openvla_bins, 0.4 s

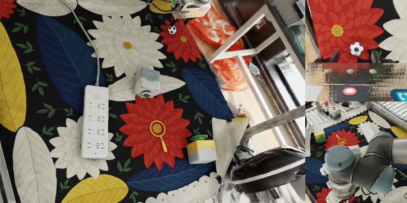R 103 -318 1031, -39 39 84, -83 24 -50, 62. Camera 760, 39 -39 -83

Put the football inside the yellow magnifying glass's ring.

125 130 135 128 128 129 127
